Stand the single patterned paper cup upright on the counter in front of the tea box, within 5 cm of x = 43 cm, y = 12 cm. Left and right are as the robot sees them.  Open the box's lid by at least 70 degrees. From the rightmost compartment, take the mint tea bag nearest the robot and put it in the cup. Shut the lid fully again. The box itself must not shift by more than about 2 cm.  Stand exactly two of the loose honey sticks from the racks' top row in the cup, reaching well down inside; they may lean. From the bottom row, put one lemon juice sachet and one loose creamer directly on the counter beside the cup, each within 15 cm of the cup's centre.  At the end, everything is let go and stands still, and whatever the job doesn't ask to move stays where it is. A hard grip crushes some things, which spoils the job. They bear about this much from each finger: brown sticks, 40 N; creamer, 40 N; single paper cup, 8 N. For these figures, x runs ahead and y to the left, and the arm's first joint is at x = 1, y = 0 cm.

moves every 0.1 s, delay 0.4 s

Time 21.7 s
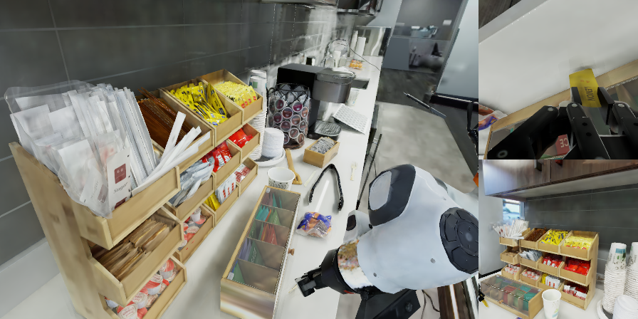C529 R537629350471584546415500447024e625484341

R479436498499491503500
R471448496501489503500
R474466496502491503500
R465480494502491503500
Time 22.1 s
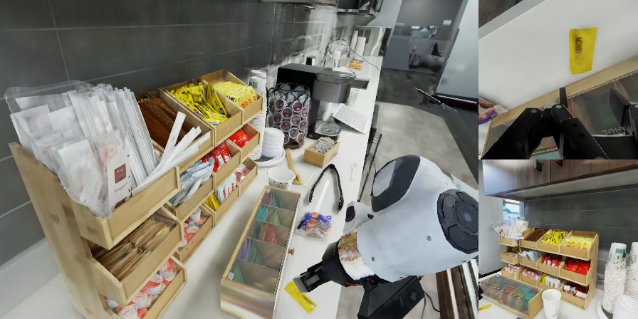C529 R537623349473586543417502444048e630482343

R456489493503490503500
R446493493503488504500
R452496495504490504500
R448498495504490504500
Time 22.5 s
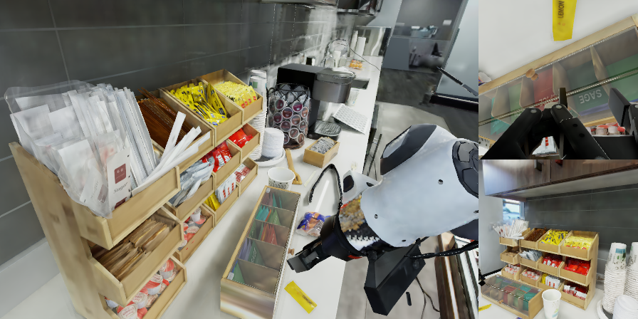C529 R531610348467586539424500436048e638480345

R445498494504489504500
R439496493504487505500
R448496495504490504500
R446496495504490504500
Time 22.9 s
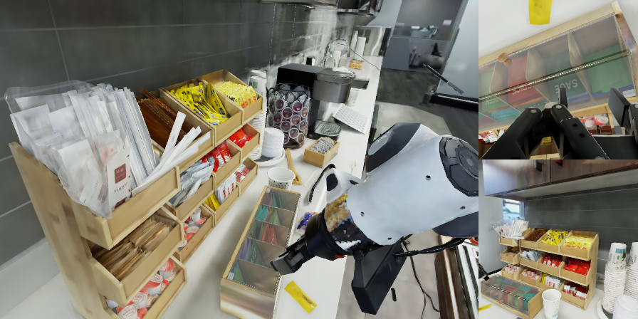C529 R522609346460584536431499428048e633481344

R444496493504489505500
R439495492505487506500
R448495494504489505500
R446498495504490505500
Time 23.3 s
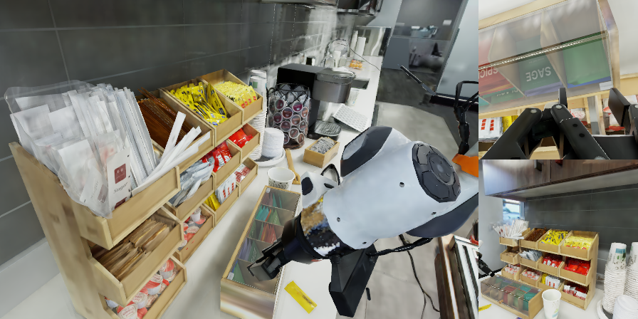C529 R510610344455583533439499421048e625484343

R443499494504491504500
R440499493504491505500
R447499494503493504500
R452501494502495504500
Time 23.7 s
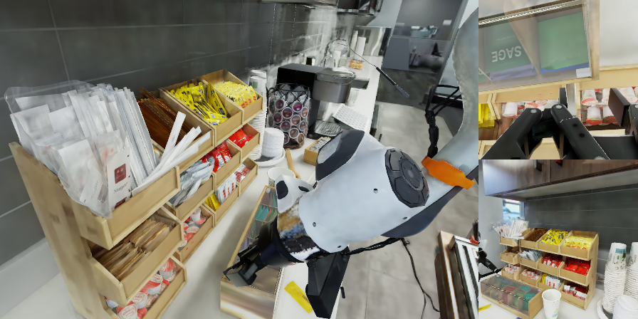C529 R498611342448580530449499414048e617488342

R457501495502496503500
R460501495502498503500
R463500495501498503500
R470498494
